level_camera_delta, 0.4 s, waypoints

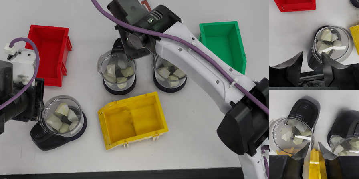R -1 724 386, -16 89 42, 94 1 34, 18. L -251 693 230, 10 81 58, 99 0 -17, 40. Camera 868, 0 93 36, 100 0 0

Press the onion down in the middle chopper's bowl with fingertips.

R500484500503500502501 L501500501500500500501
